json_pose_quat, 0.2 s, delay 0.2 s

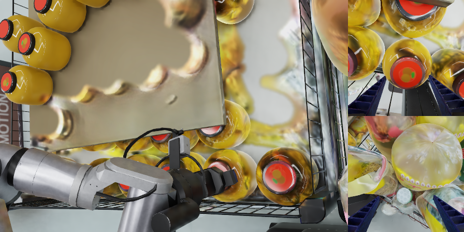R 248 -508 1103, 49 28 -82, 51 -86 1, 103. L 225 111 826, 12 3 -99, 22 -97 0, 85. Camera 272 -239 1547, 13 53 -84, -5 -84 -54
{"right": {"position": [0.248, -0.508, 1.103], "rotation": [0.075, -0.920, -0.252, -0.289], "gripper": 0.103}, "left": {"position": [0.225, 0.111, 0.826], "rotation": [0.006, -0.992, -0.112, -0.060], "gripper": 0.085}}

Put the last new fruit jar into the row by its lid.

{"left": {"position": [0.237, 0.134, 0.913], "rotation": [0.004, -0.989, -0.144, -0.029], "gripper": 0.087}}
